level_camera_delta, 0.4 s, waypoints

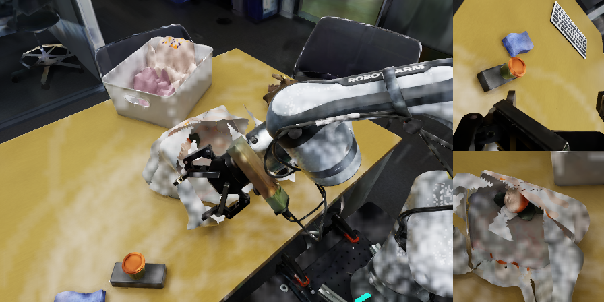R -77 499 348, -80 54 -25, -59 -67 44, 87. Camera 746, 0 71 70, 100 0 0

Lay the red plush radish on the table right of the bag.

R592486534568465476501
